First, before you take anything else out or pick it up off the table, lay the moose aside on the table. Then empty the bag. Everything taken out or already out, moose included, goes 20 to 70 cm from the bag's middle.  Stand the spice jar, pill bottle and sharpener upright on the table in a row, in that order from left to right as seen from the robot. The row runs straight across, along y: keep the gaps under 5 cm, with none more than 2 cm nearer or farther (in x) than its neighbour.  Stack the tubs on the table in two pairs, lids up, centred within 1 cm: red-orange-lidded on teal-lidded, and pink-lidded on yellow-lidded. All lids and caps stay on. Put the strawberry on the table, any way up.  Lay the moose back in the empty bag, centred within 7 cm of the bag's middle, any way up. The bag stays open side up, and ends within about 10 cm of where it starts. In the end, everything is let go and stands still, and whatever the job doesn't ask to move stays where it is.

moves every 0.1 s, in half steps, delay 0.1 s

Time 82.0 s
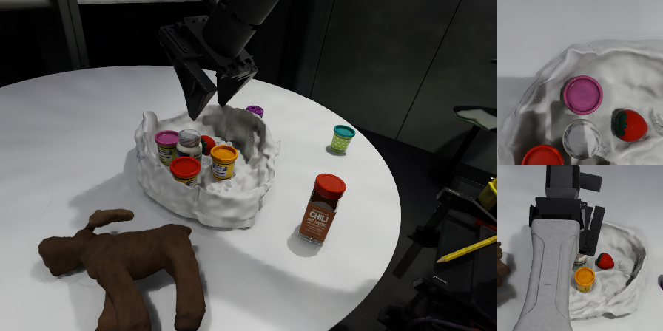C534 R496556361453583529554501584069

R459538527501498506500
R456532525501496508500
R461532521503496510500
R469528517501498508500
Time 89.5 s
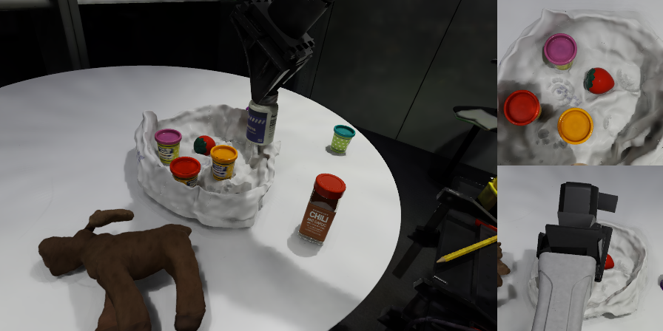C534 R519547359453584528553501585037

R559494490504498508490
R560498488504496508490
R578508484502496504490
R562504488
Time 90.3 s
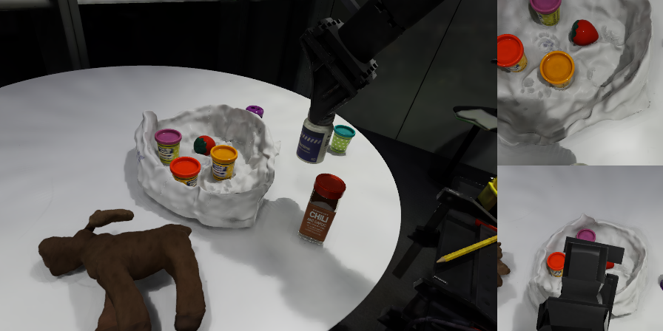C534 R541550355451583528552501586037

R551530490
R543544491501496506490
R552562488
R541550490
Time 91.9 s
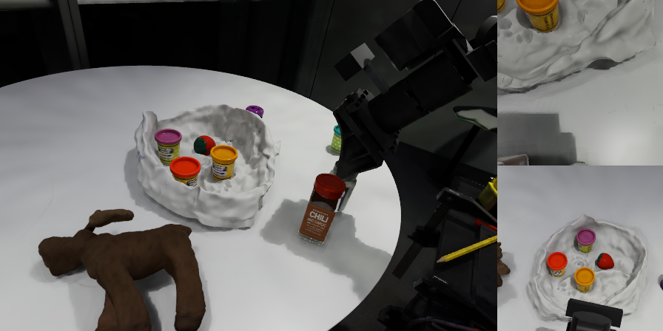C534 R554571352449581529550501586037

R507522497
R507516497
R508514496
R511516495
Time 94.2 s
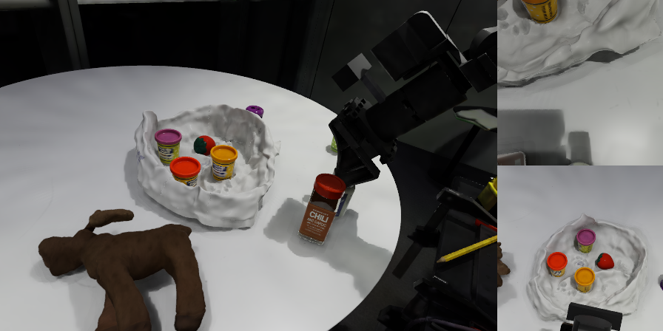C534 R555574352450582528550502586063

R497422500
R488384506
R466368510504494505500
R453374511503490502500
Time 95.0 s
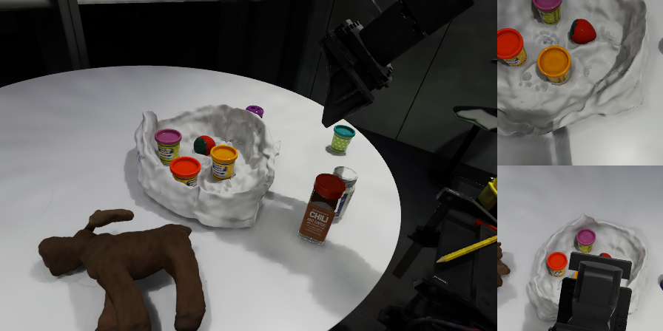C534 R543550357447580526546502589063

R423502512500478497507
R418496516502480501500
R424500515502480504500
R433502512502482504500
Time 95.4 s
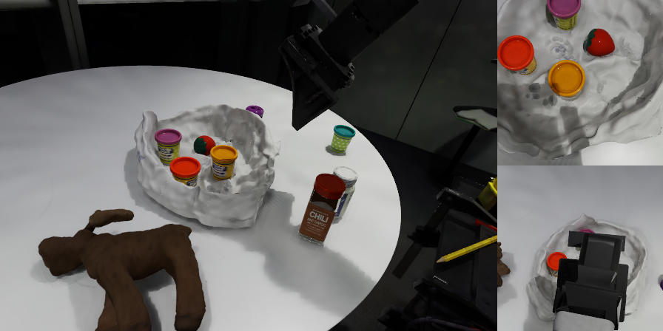C534 R532553359448583520539502592071

R443502509502482504500
R445500508504484505500
R452496505504488505500
R462492502505490506500
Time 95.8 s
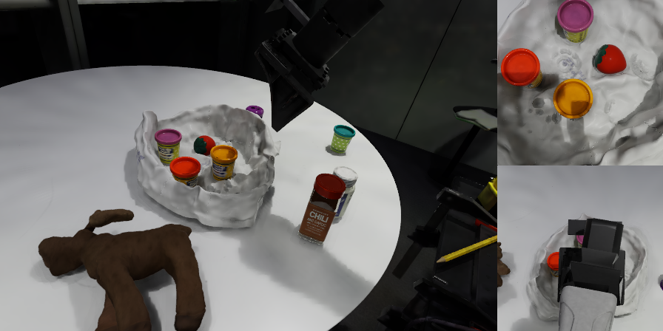C534 R526555361448584516532503595071

R467494501504492508500
R471496504503492507500
R469500505503492507500
R468504507504492505500
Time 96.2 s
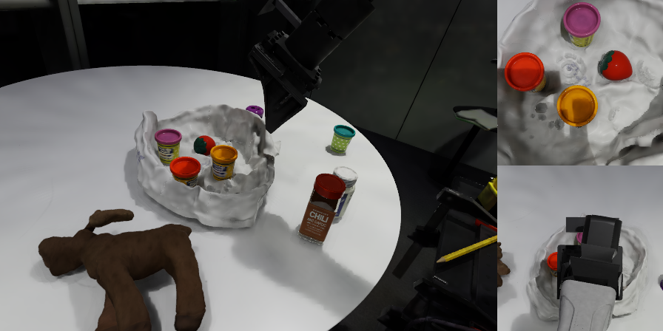C534 R523557361447584514530503595071

R468502507505492506500
R470498508506494509500
R471490507506494509500
R474488506506496509500
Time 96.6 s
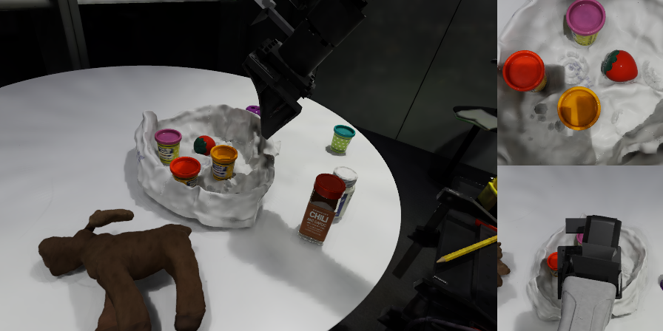C534 R522559362448584512528503596071

R478488504504496508500
R478488504504496508500
R479490505504496508500
R479490505504498508500
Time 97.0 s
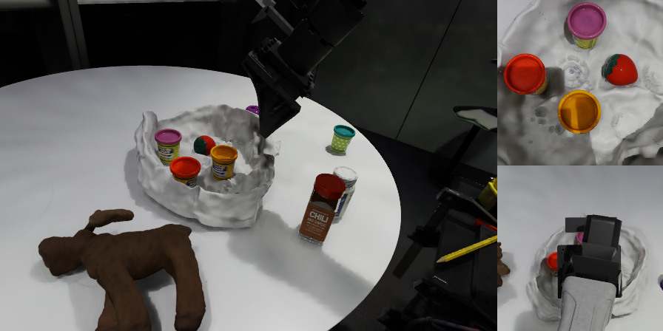C534 R521559362447584512527503596071

R482490505504498505500
R486492502
R492494501
hold
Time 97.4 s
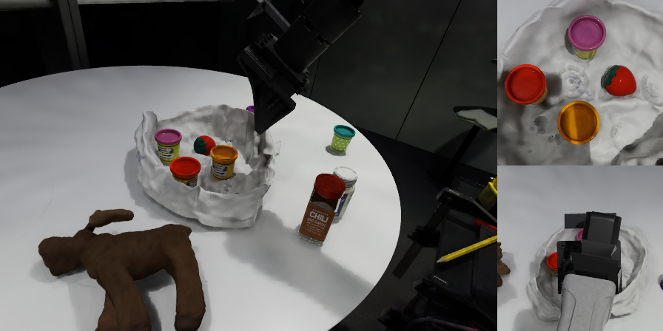C534 R519558363444582513526502597071

hold
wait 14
R487512501
R472522505
R449538510
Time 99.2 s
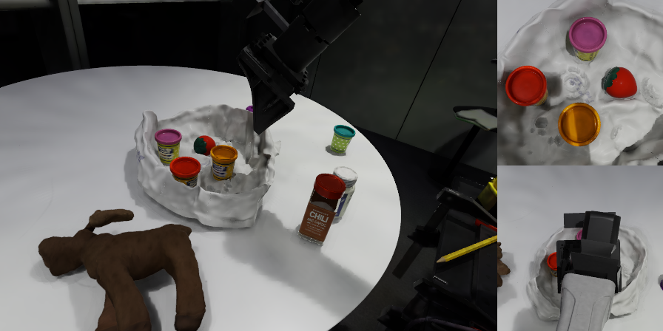C534 R518559363445582513526502597071

R432546513
R432536516501500506500
R438536515501502508500
R445532515503504510500
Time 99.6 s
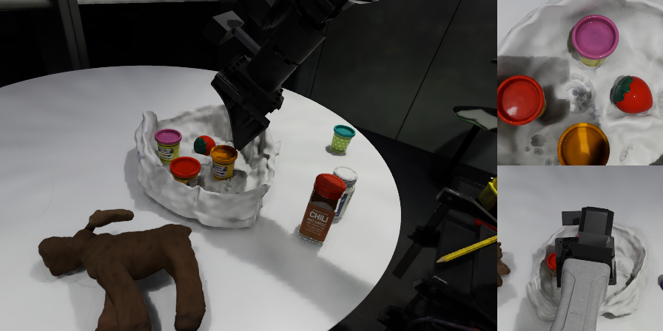C534 R511568364448585511524502597071

R451530514503504510500
R459530513503502510500
R467526509503502510500
R471520509502502511500
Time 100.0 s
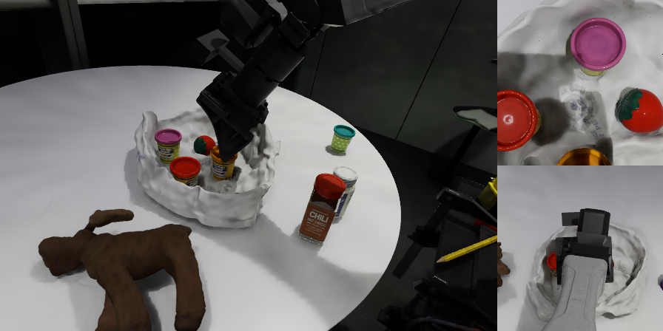C534 R506575365448585511524502597071

R477516508503502510500
R482520505501502508500
R489524502
R493528500
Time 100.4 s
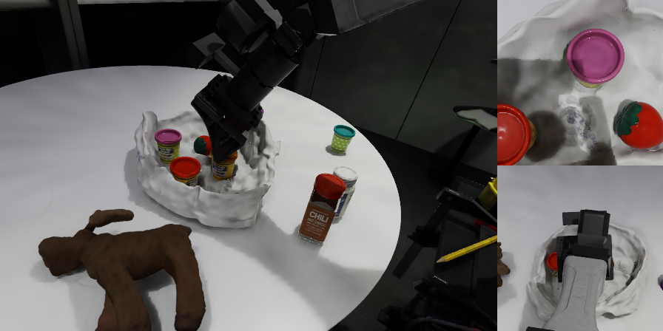C534 R503576366445583512524501597071

R497532498
R498532499
R500524497
R500518497
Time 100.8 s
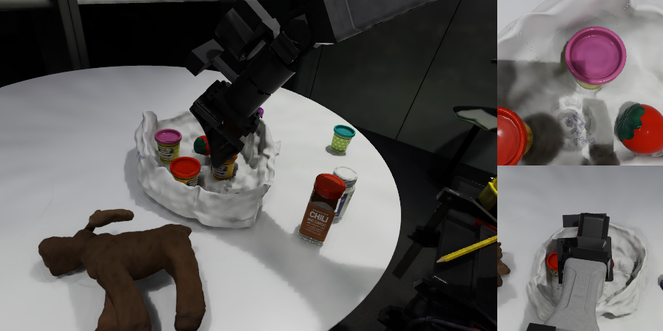C534 R503579366444582513524501597071

R500512497
R500512497
R500512497
R502512497
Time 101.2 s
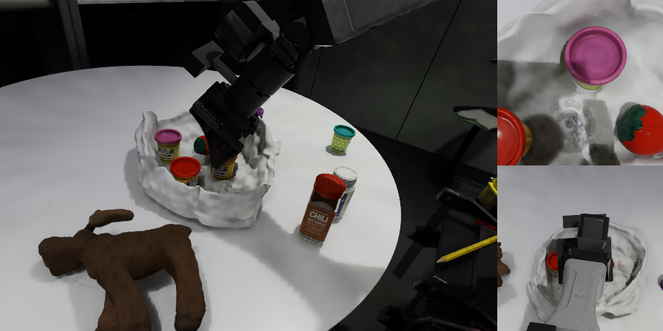C534 R503580366444582513524501597071

R502512497
R500508497
hold
hold
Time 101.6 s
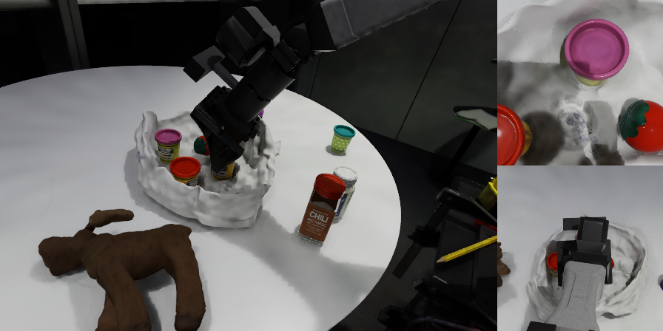C534 R503581366444582513525502597071

hold
hold
hold
R502500501498500499460
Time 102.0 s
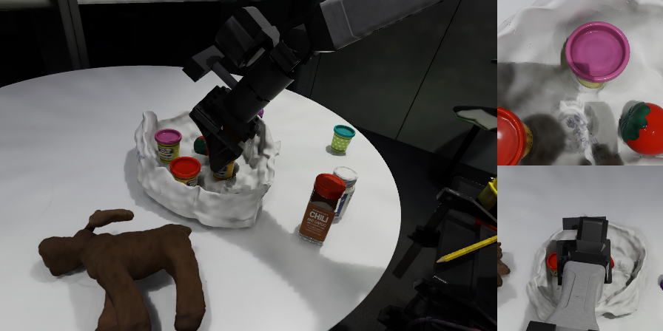C534 R503581366444582513525502597071

R502500501498500499460
R502500501498500499474
R502500501501500498485
R502498501501500498485
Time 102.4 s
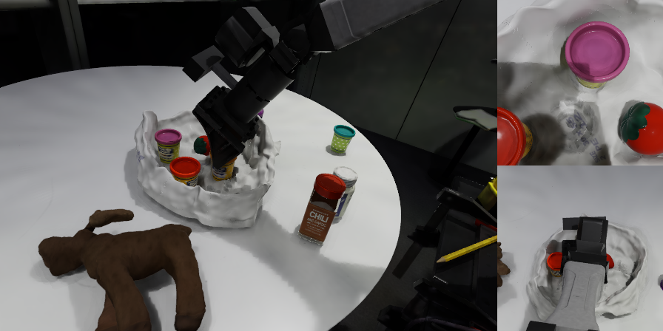C534 R503581366444582513525502597047

R502500501501500498485
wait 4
R500476500
R500454500
R505416486
R507380473
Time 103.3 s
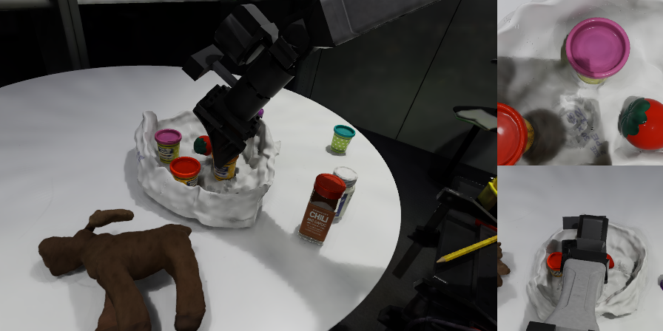C534 R504580365446583512525502597047

R520364441503500507490
R525348415502502511490
R517376434502502514490
R526422435500504510490
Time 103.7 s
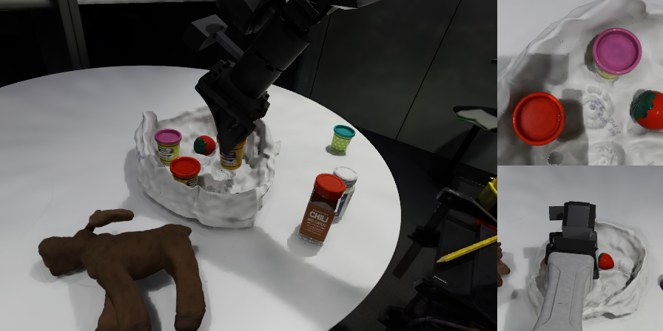C534 R506565357447584512524502597047

R536468435500506503490
R549490427498506499490
R534480448500506503490
R523466443502504511490
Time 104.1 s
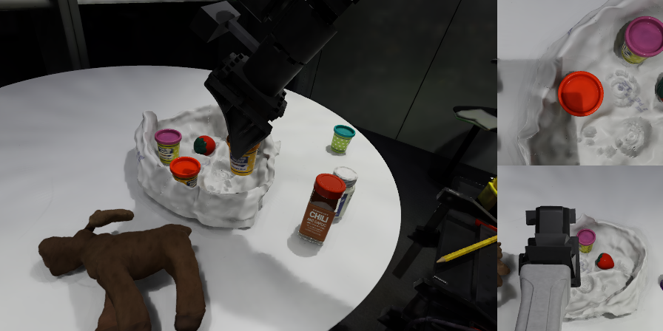C534 R512563346449585511524502597047

R519460442504506515490
R525466430504506515490
R512468448502506514490
R508476447501506516490
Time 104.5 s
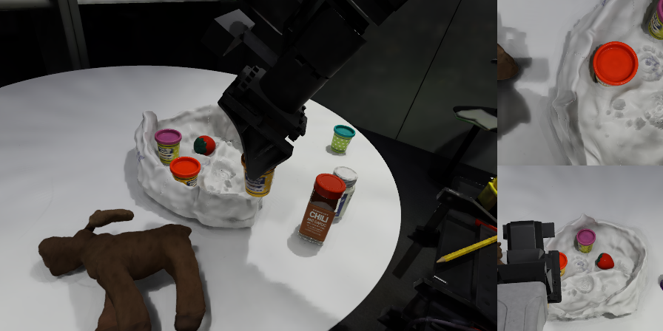C534 R517562334450586511523501597047

R510486448502508518490
R522494437501508516490
R512486452501506516490
R502494455502506518490
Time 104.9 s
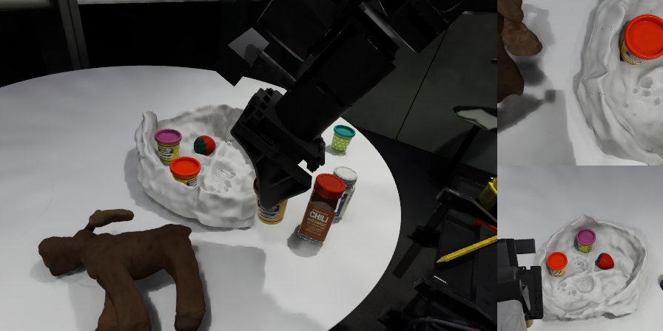C534 R522566324452587512523500597047

R498508462501508520490
R504522459501508520490
R499512467500506517490
R488508475498504520490
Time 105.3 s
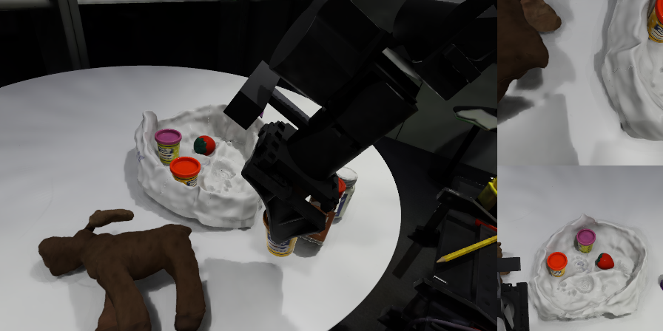C534 R526572317452587513524499597047

R476504488498506523490
R479512492499506522490
R483514493500504517490
R484512491500504514490
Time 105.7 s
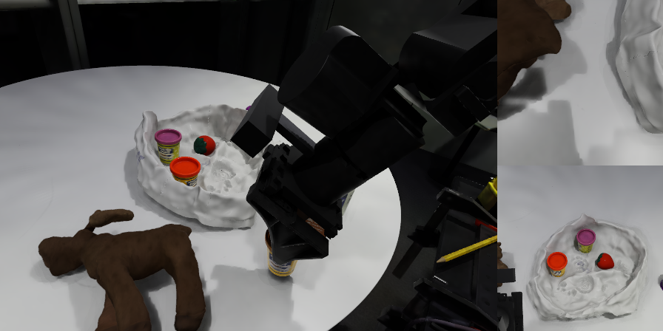C534 R527577315450585514525500597047

R484508491498502513490
R486508495499502512490
R487508498499502512490
R488510499499502512490
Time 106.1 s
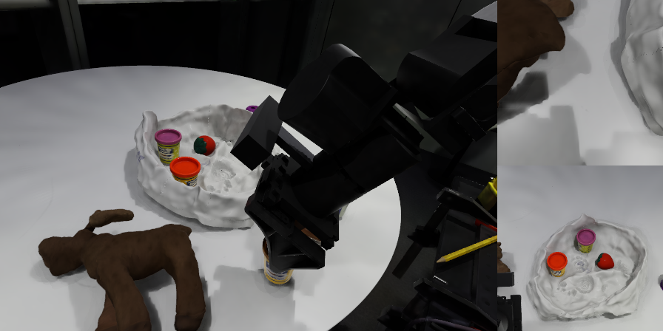C534 R526579314448584514526500597047

R490512498500502510490
R490512498499502509490
R487504498499502509490
R490502498499502509490
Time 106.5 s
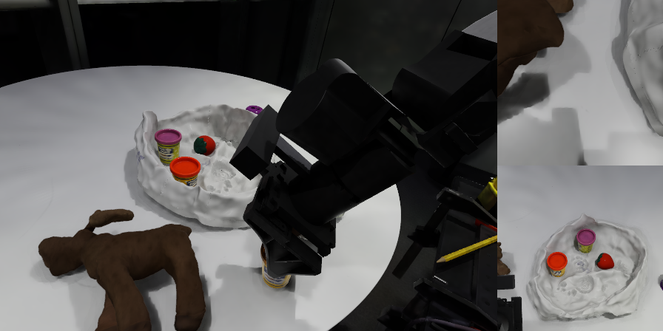C534 R526582314448584514526500597047

R494502498499502509490
R497500498498500506490
R497500498498500506490
hold
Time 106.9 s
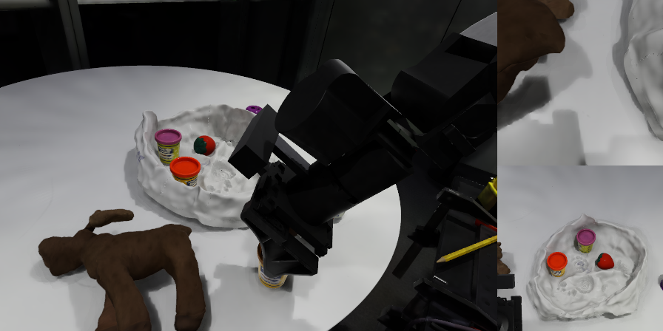C534 R525582314446583514526500597047

hold
R501500498499500502528
R504500498499500502528
R504500498499500502523
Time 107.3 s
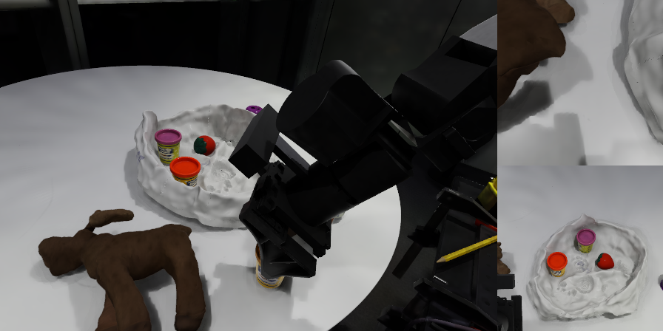C534 R524582314445582514526501597061

R500496497
R492490497
R491488499
R492490497
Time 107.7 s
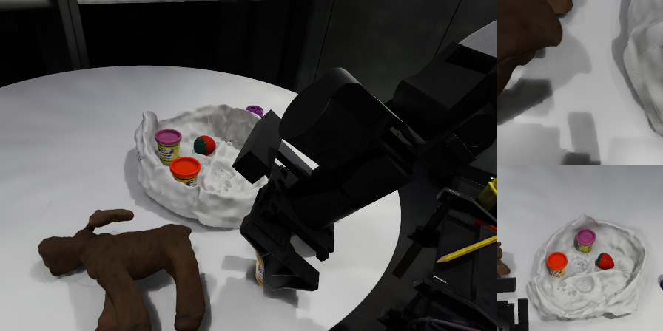C534 R525583314446583514526501596074

R494490498
R496490499
R496492499
R496492499
R497496500
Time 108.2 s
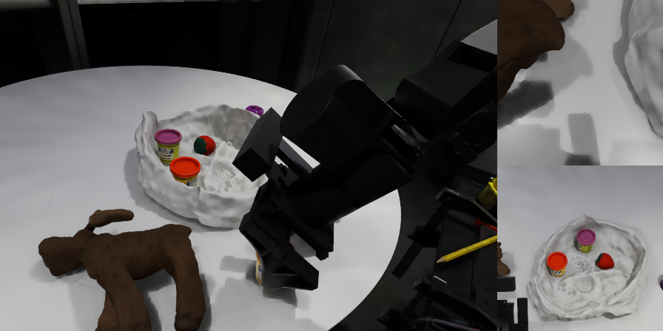C534 R525583314445582514526501596074

hold
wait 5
R497478500
R497458500
R497420505
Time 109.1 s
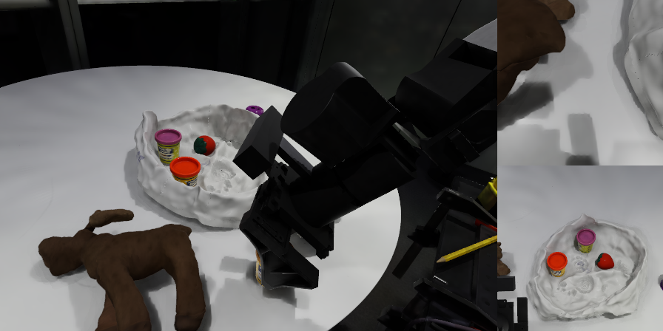C534 R524581314444582514526502597074

R499396512
R494398540502488494500
R492414563502474490500
R495456587504466483500
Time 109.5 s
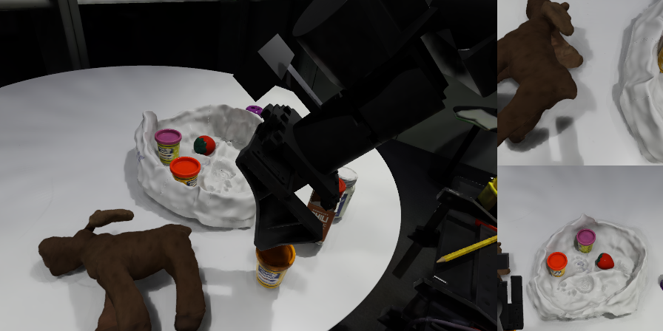C534 R518563315438577511523504597074

R500490588504460481500
R503514566502458480500
R497532557501456478500
R491536557499454480500
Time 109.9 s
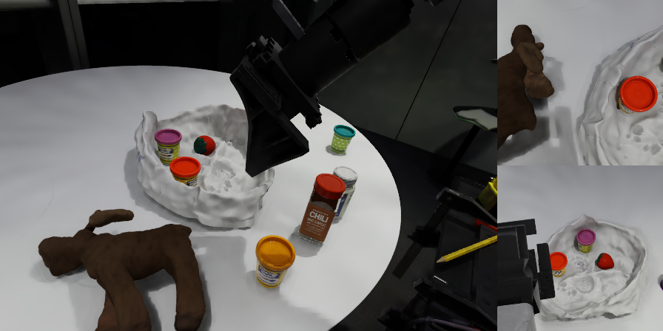C534 R514553331437577506511502599074

R487532557500458483500
R485526563500458486500
R482524563499456487500
R486526558498458486500
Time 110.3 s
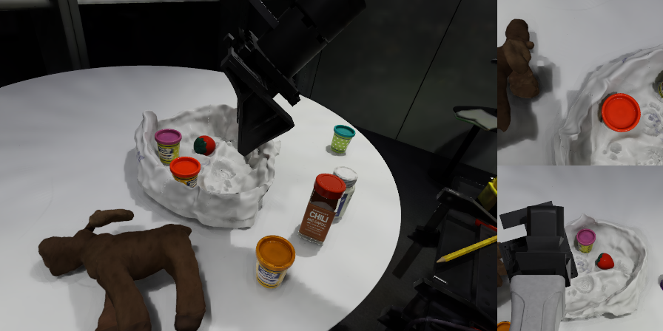C534 R508553342439579496493500600074

R490530552498460486500
R498534540496464485500
R503536531496468485500
R506536526495474487500
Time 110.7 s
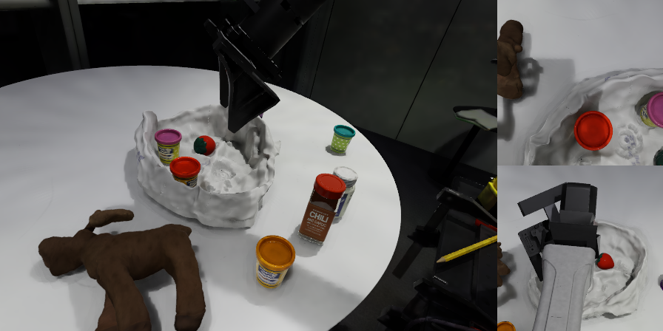C534 R503552352440579487477499597074

R509538521493478485500
R512538511493484485500
R510538510495488487500
R510536510495490487500
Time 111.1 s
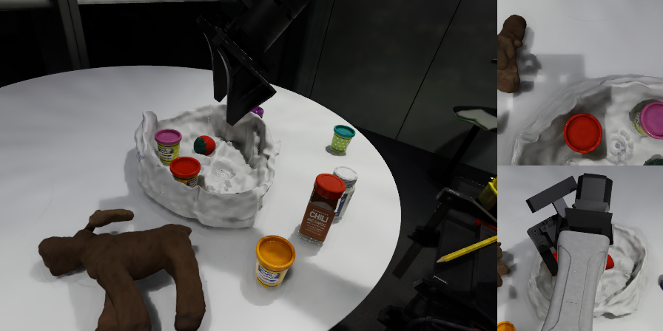C534 R501552356442579481468499595074

R507536515494490488500
R506534519495490489500
R509536521494492488500
R511538515495492487500
